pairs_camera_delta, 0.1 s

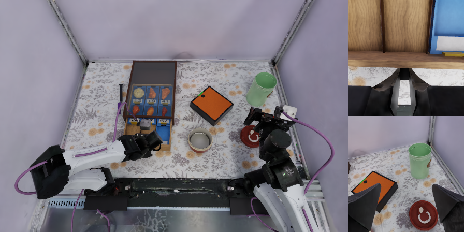R 335 -15 776, 23 -84 50, 97 25 -4, 87. L -132 156 961, 1 -6 100, 100 3 -1, 14. Camera 966, -2 -49 -87

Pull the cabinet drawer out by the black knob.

R: position x=+0 y=+0 z=+0 | L: position x=-1 y=+11 z=-8 rotation rx=-0.5 ry=+1.0 rz=-0.3 grip=-14
